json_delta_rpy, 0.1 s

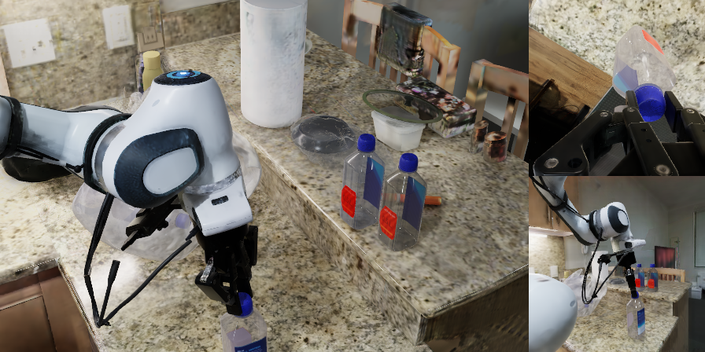R 384 -15 207, 10 -16 -98, 84 54 0, 31. Camera 60 -622 886, 43 71 -56, 86 -52 0

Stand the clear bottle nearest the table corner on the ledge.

{"arm": {"position": {"x": 14.7, "y": -2.1, "z": 10.3}, "rotation": {"roll": 0.1, "pitch": 0.0, "yaw": 4.0}, "grip": 0.00}}
